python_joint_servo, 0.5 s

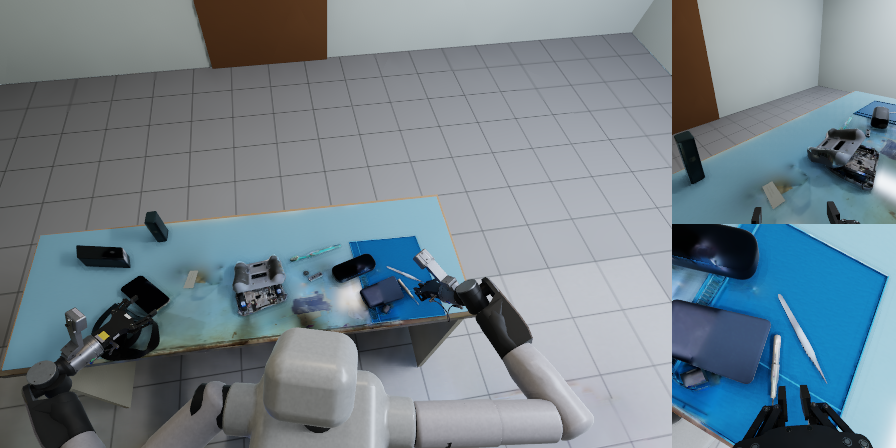R joints 83 85 -95 -111 66 44 21, 426 -276 51, 40 35 -84, 68 -73 2, 14. L joints 66 43 -68 -90 -59 0 -73, 255 528 157, 83 -48 -27, -50 -87 1, 70. Camera -99 -23 1244, 53 2 -85, 8 -100 2
right.servo_j([1.447, 1.478, -1.649, -1.946, 1.149, 0.764, 0.366])
right.gripper.move(0.014)
left.servo_j([1.157, 0.745, -1.194, -1.572, -1.022, 0.005, -1.281])
left.gripper.move(0.070)

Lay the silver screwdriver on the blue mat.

right.servo_j([1.375, 1.642, -1.694, -2.109, 1.267, 0.569, 0.175])
right.gripper.move(0.021)
